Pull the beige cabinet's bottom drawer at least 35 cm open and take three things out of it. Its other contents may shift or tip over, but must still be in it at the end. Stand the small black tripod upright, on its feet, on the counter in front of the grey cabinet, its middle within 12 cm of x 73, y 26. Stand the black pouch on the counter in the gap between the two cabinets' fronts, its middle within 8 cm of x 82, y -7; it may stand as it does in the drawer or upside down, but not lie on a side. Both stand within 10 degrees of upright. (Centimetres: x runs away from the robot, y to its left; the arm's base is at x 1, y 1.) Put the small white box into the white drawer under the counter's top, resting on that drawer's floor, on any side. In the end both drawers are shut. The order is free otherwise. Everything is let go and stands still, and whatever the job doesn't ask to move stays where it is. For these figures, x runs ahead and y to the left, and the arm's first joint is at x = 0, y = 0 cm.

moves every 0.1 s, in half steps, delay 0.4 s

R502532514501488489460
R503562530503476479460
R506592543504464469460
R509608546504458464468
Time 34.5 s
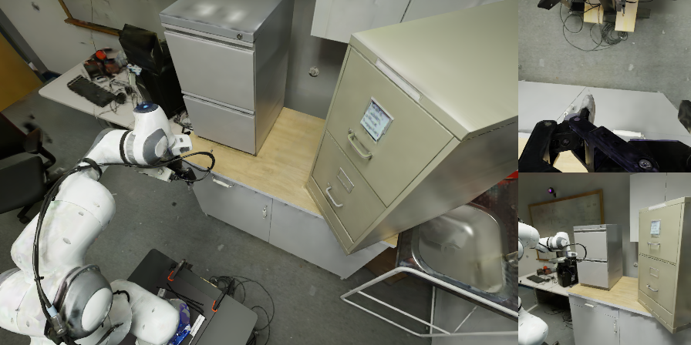C555 R431705380506599489409510539082e409627270

R511610547505456462477
R511606547505456462486
R512602548507456463495
R510600549507458463500
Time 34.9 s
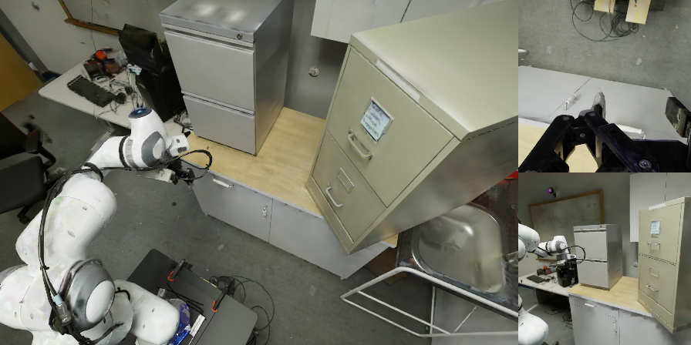C555 R431712385516598492406518530057e409627273

R512600550508458464500
R511600552508458464500
R510600554509458467500
R511600556508458469500
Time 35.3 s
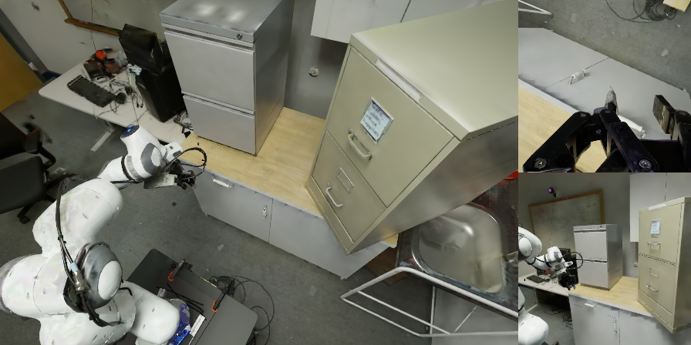C555 R432726391534594498406534511038e410627278

R510600558510458469500
R512600559509458471500
R511600561509458471500
R509598560509458471500
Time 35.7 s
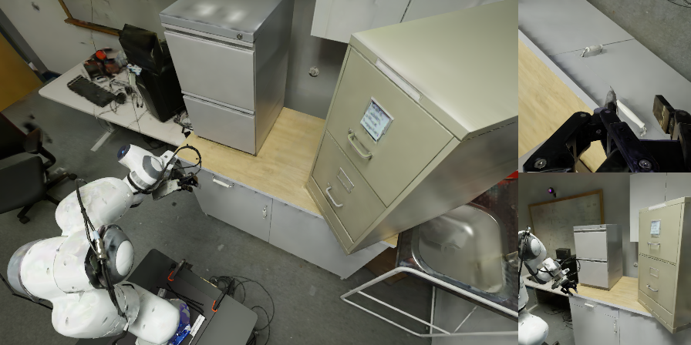C555 R434741399551585511415552492038e412628288

R509596564510458474500
R510592567511460472500
R513590570509460471500
R516588572511460468500
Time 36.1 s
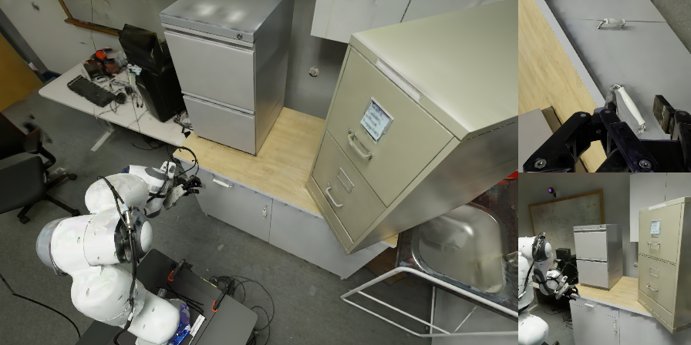C555 R436757407562573529432569474038e418632302

R515586571511460468500
R515586571513460468500
R514576564511466472500
R513568557511470477500
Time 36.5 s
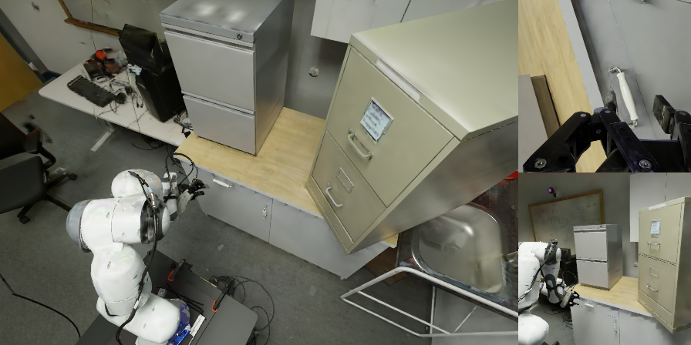C555 R438769414563563544447577464038e423638314

R509548546509478482500
R505530536508484488500
R503512526506492492500
R502498519507496495500
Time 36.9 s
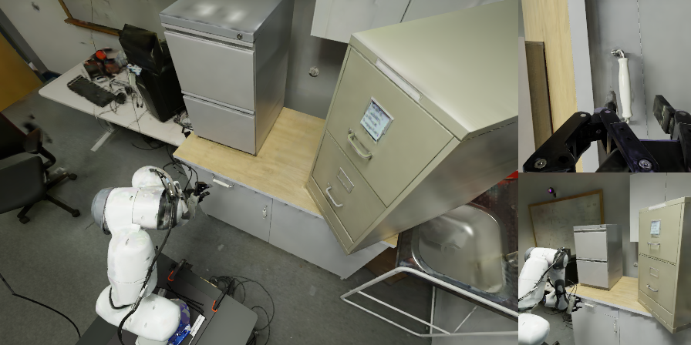C555 R440783423561550562471586458038e426648328

R502492514506498496500
R503490512506498496500
R505492509506498496500
R505492507506498496500
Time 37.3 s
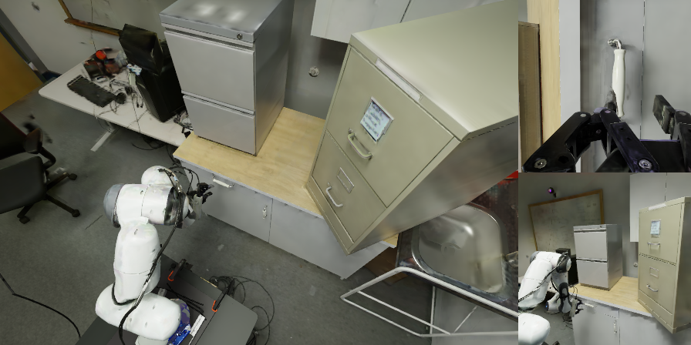C555 R441790427558547567479588457038e428654334

R505496504
hold
hold
hold
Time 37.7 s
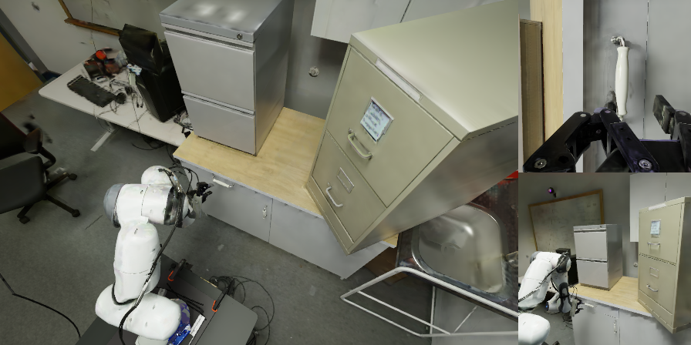C555 R440789428558546567480588458038e427655334

hold
hold
hold
R520512518
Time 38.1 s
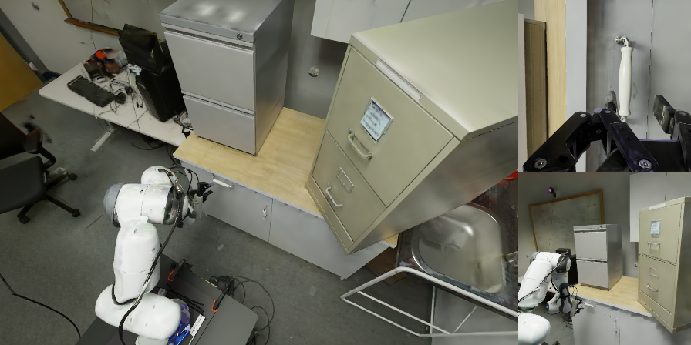C555 R441789428558544569481589460038e427655335

R537524538
R543530545
R547540554
R547548558496500505500
R545548559495500506500
R541546557495500506500
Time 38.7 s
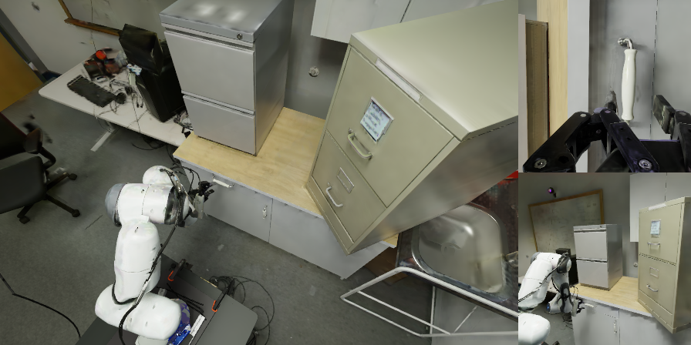C555 R443789430558542569482590460038e427656335

R528536542494500504462
R514526527494498504462
R502518514492498503464
R498510508492498503474
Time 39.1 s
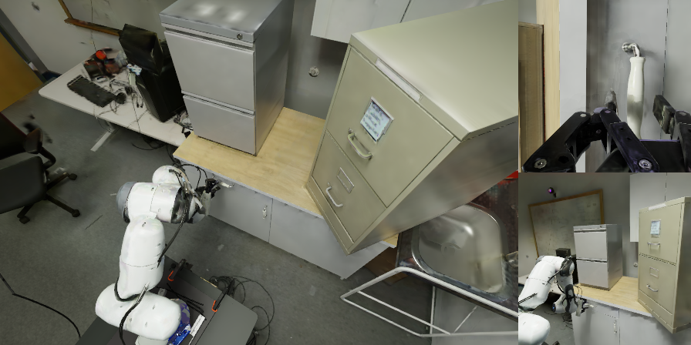C555 R450793437559541569482591462038e430662339

R499506506492498503483
R499504506492498503488
R499504506492498503488
R499504506492498503488
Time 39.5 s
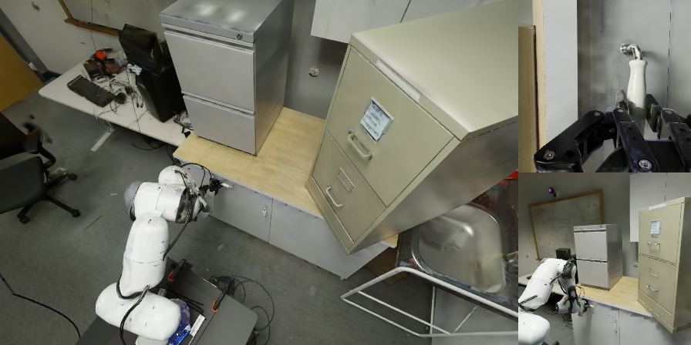C555 R454797441560541569481591463015e432666342

R499504506492498503490
R499504506492498503490
R499504506492498503490
R499504506492498503490
R486504478492498503490
R474504452492498503490
R461504424492498503490
R449504398492498503490
R439504378492498503490
R448504395492498503490
R445504392492498503490
R444504389492498503490
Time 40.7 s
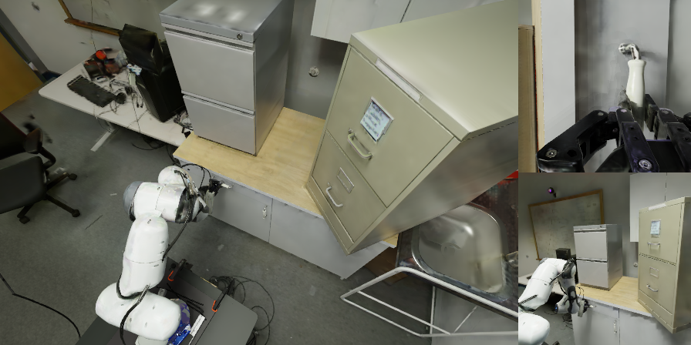C555 R453797439560541569481591463012e432666341

R440504380492500503490
R437504372492500503490
R435504367491500505490
R438504375491500505490
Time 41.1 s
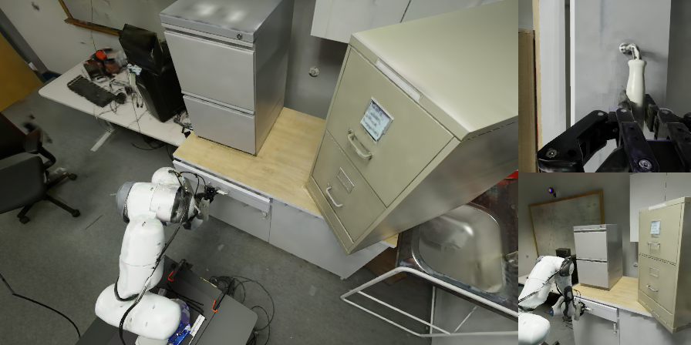C555 R448797430559541570482591462012e430662340

R441504378491502505490
R445504387491502505490
R452504406491502505490
R457504418491502505490
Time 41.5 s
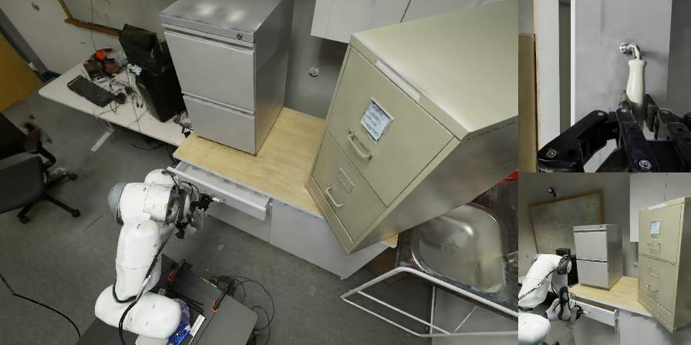C555 R442797417559540570482591463012e426658337

R462504426491502505490
R469504439492502503490
R478504458492502503490
R485504475492502503490
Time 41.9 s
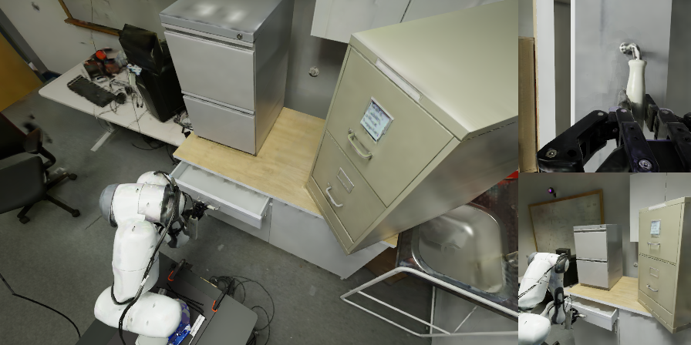C555 R437797406559540570482591462012e423656336

R492504485492502503490
R494504490492502503490
R495504496492502503490
R499504502492502503490
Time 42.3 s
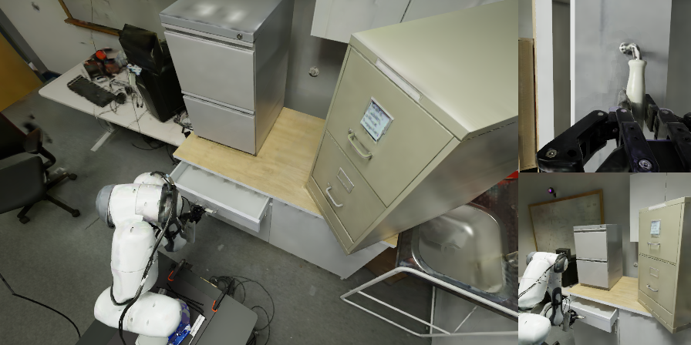C555 R435797402558541570482591462012e422655335

R501504507492502503490
R501504507492502503490
R501504507492502503526
R501504507492502503526
R501504507492502503526
R504502502493502501517
R506500496494502499509
R504498491
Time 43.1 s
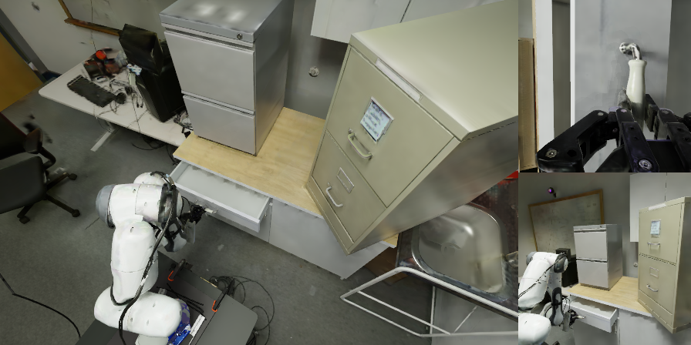C555 R435797402558541570482591462016e422655335

R502496492
R499496493
R497494496
R497494496
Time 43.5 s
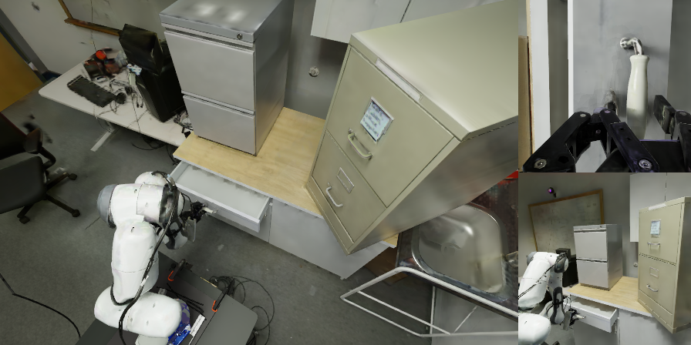C555 R435798404558543569481590460038e423655335

R497496496
R500498496
R500498496
hold
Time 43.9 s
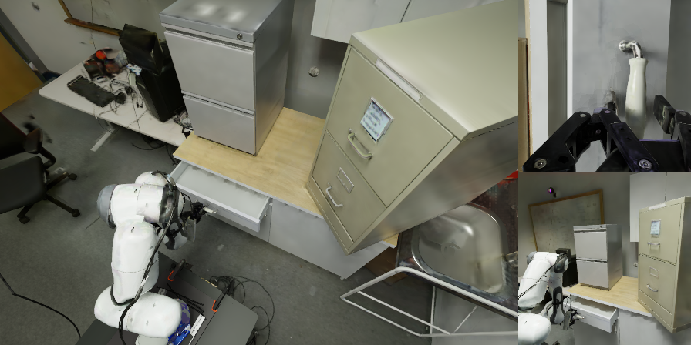C555 R435798403558544568481589459038e423655335

hold
hold
hold
hold
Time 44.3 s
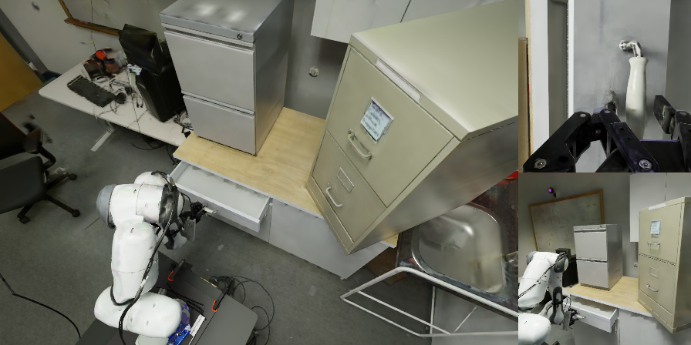C555 R435797403558544568481589459038e423654335

R500472471503504499500
R499444442504510497500
R535416432505518494500
R571394434510522489500
R605384442511526487500
R622384445511528485500
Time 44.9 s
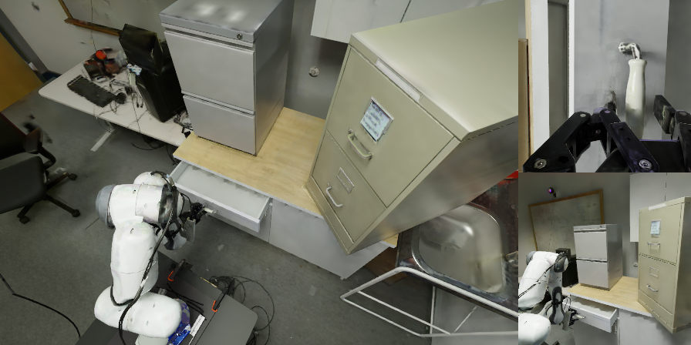C555 R435797402559544568481589459038e423654334

R625386447511528485500
R623390448509528486500
R623392452509528486500
R621396456508528488500
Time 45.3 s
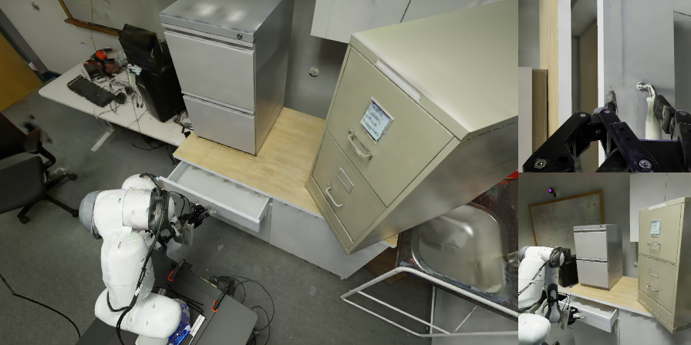C555 R444784392569540560479591463038e422644323

R623400461507530490500
R625404467507530490500
R628408473507528490500
R630414478507528490500
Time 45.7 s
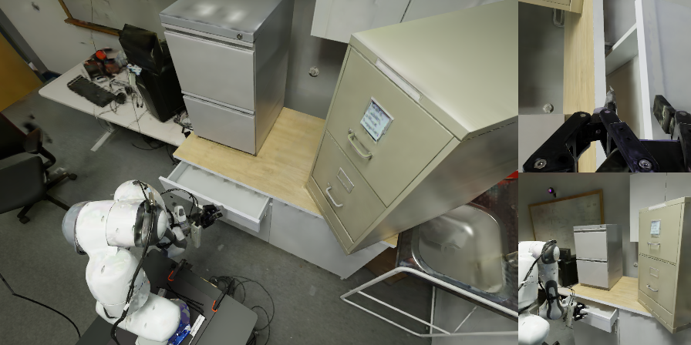C555 R461770385579533552480593470038e422636312

R631420485508528493500
R635422496508528493500
R639426507508528493500
R642430513508528493500
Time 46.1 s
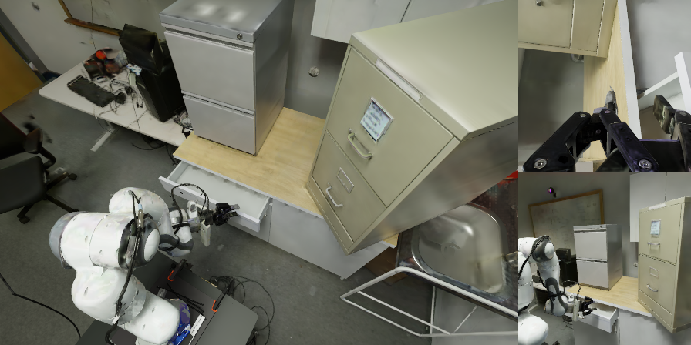C555 R481755379588525539483596478038e422632301

R645436516508530493500
R648440520509530491500
R651446523507530490500
R652452524507530490500
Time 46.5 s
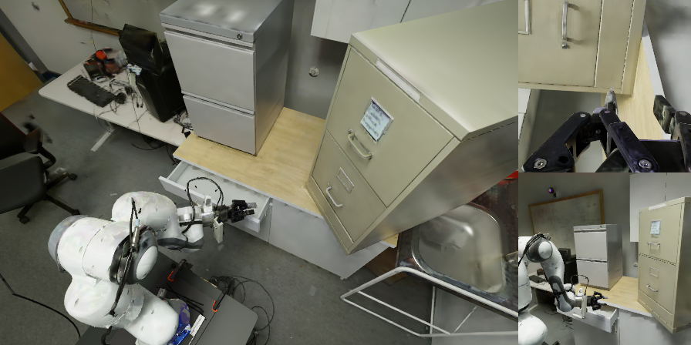C555 R503741374596517524486598485038e424630295

R652456524507530490500
R652456524505530489500
R636462525505526489500
R621468525503524490500
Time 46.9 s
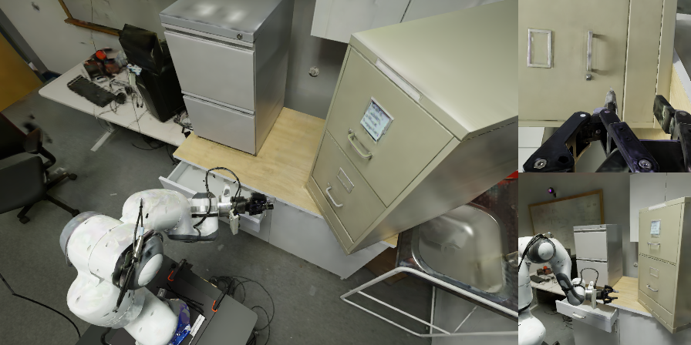C555 R524729374599511510490599492038e429631296

R591482524502518492500
R567492523501514494500
R541500520499508493500
R525504517498506495500
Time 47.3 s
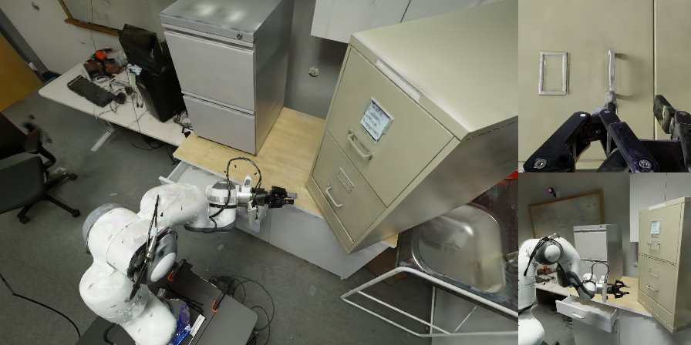C555 R544720374600507497493600498038e435633300

R518506513498504495500
R515506511
R513504511
R513504511
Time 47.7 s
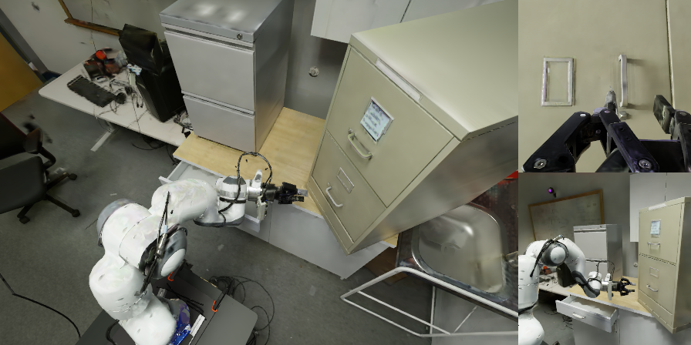C555 R552717375599505492495600500038e439636304

R512506512
R508504511
R503502508
R500500504
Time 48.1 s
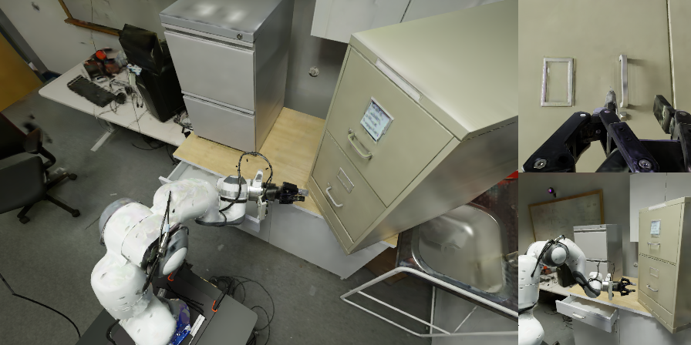C555 R553717376599505491495600500038e439636305

hold
R497496496
R497496496
R497498496
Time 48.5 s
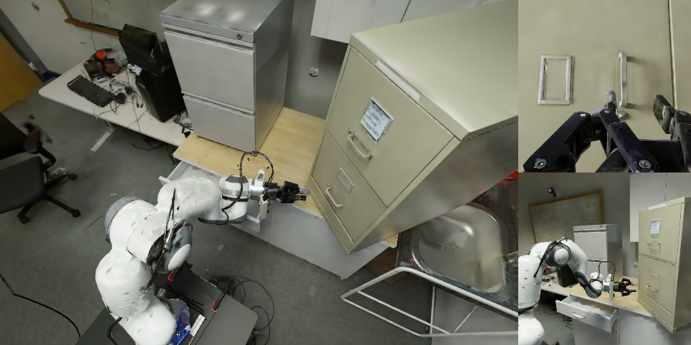C555 R554718377599503490497600499038e441638307

R497498496
R497498496
R497498496
R497498496
R497498496
R528498493499506502500
R556500489499514502500
R578502491497518501500
R597510498497520501500
R607520503497522501500
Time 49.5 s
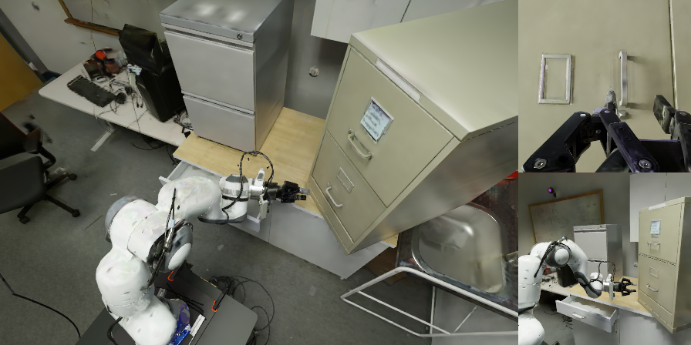C555 R555718377599503490497600499038e441638308

R603526507499520502500
R599526512500514500500
R595524515500510500500
R580520514
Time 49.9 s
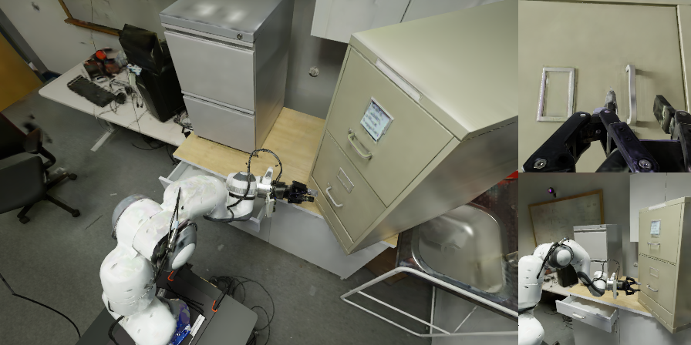C555 R563716374598503481496600499038e444640309

R566520514
R552520516
R546520515
R535520515500496504462
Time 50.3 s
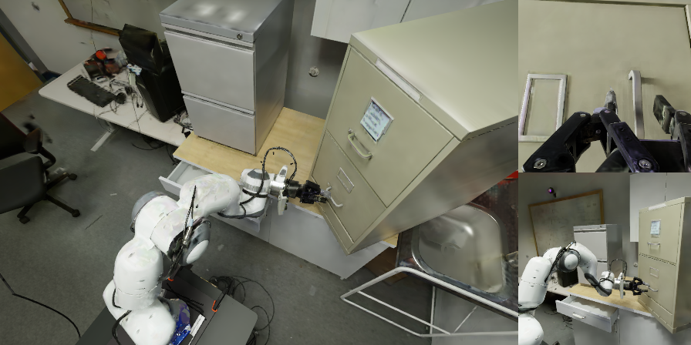C555 R576717373596503473497600498038e450646314

R527520513500496504462
R521518512500496504464
R519518511500496504474
R519510511501496503483
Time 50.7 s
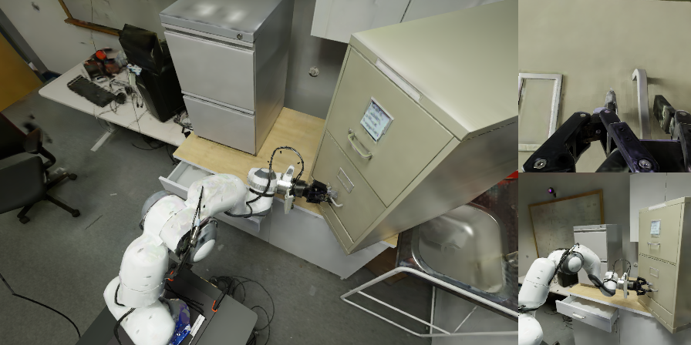C555 R581717373596502472498600498037e454650317

R519504511502496501489
R519504511502496501489
R519504511502496501489
R519504511
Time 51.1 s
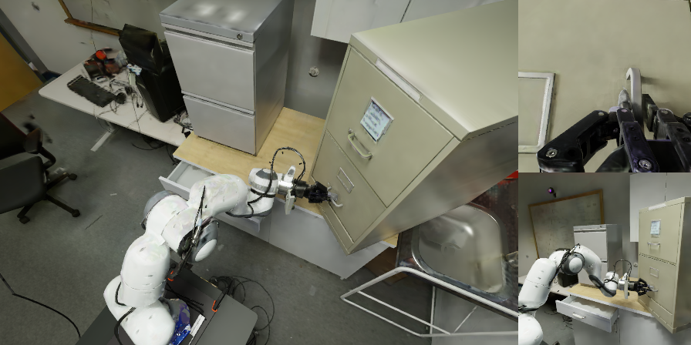C555 R582719374596503472496600498011e454651317

R519504511
R519504511
R519504511
R493504501
R467504491
R442504479
R414504467
R391504459
R373504450
R360504444
R355504442
R378504450
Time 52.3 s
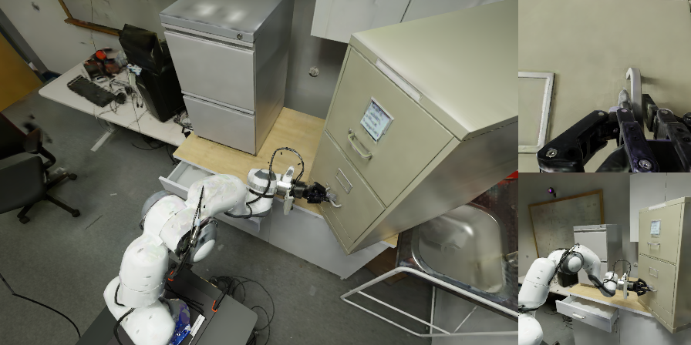C555 R580719373596503472496600498011e453649316

R378502450
R376502449
R370502447
R387502453
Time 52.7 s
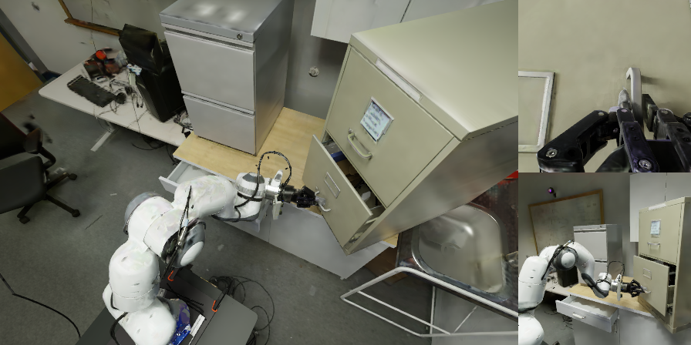C555 R569719368596503473496600497011e447643312

R384502451
R380502449
R373502446
R389502454
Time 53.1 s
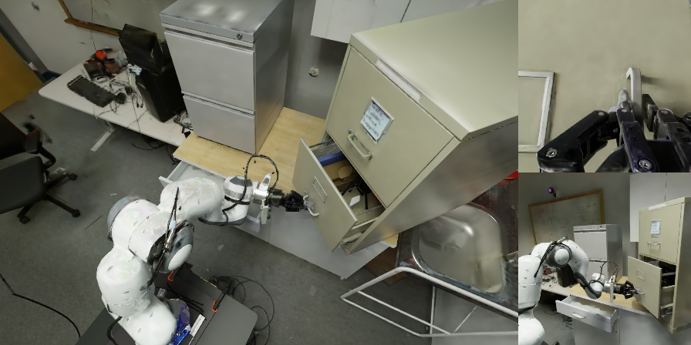C555 R557719364596503473496600497011e442639308

R386502452
R382502450
R377502447
R394502453
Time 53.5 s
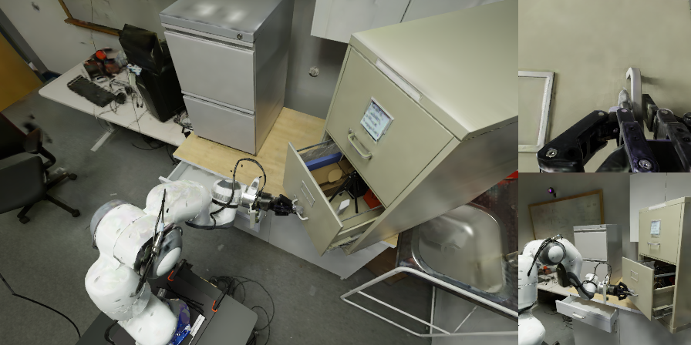C555 R546719359596504473495600497011e436635303

R390502452
R386502450
R379502447
R396502453
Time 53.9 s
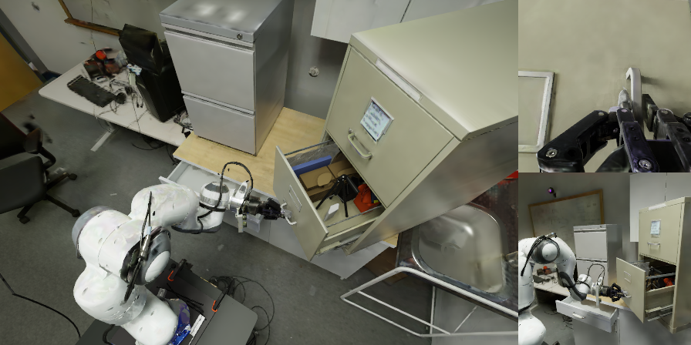C555 R533719354596504472495600497011e430632298

R393502451
R391502450
R384502446
R400502454
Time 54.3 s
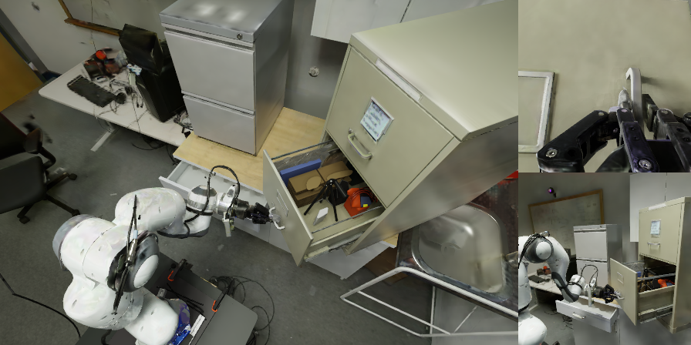C555 R522719350596504472495600497011e425629293

R398502453
R395502452
R394502449
R388502446
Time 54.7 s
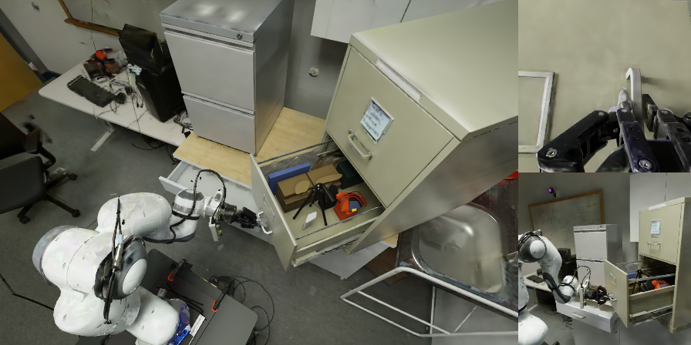C555 R510719345596504472495600497011e420628288

R388502446
R409502454
R422502460504496497490
R433502464
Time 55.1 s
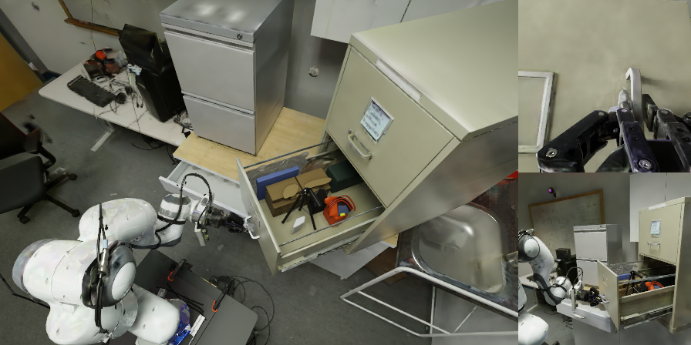C555 R498719340596504472494600497011e415627282

R451502472
R459502474
R465502476
R480502482
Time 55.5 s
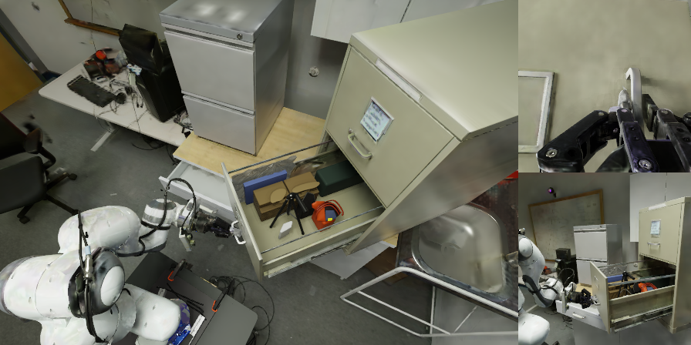C555 R487719336596505472494600497011e411627277

R493502488
R500502491
R505502494
R512502494
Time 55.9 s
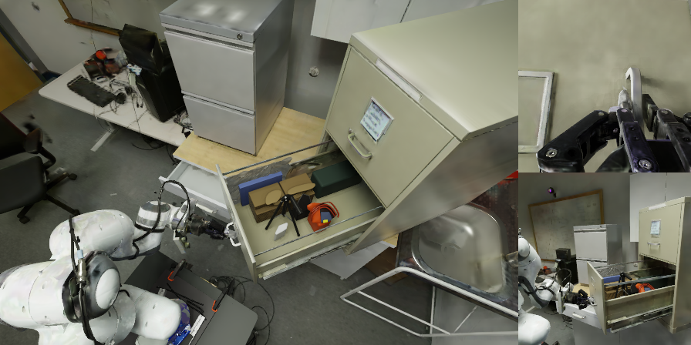C555 R483719334596505473494600497011e410627274

R517502497
R522502500
R522502500
R522502500504500495527
R522502500504500495527
R522502500504500495527
R520500505504498495519
R516500508504496495510
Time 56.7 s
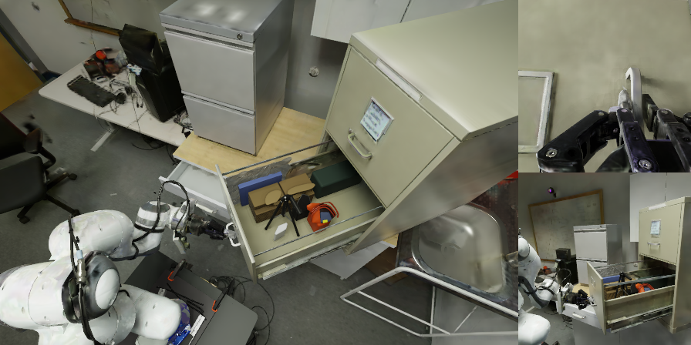C555 R483719334596505473494600497011e410627274

R512504508
R506506505
R507506503
R507506503
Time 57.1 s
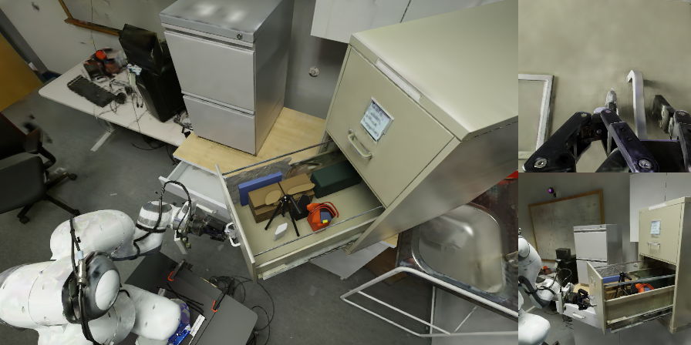C555 R484719333596504472495600497037e410627274

R507504503
R507504503
R507504503
R507504503
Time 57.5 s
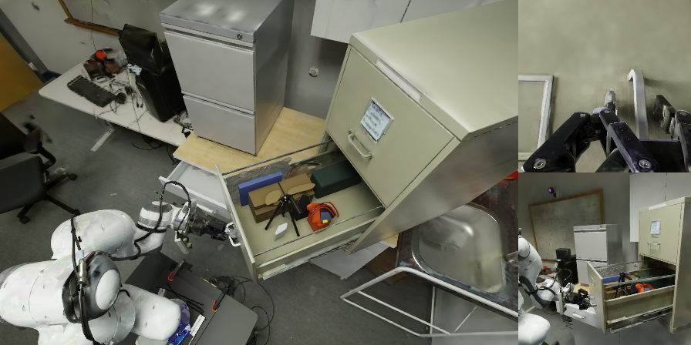C555 R485719334596504472496600499039e410627274

R507504503
R506504505
R506504505
R506504505
R506504505
R507504503
R506504505
R506504505
R506504505
R506504505
R506504505
R506504505
R506504505
R462498504496498505500
R418492505495498511500
R379478484489498523500
R355458464484498534500
R358428445482498542500
R370410433482494547500
R412386438487488549500
R448370446493482552500
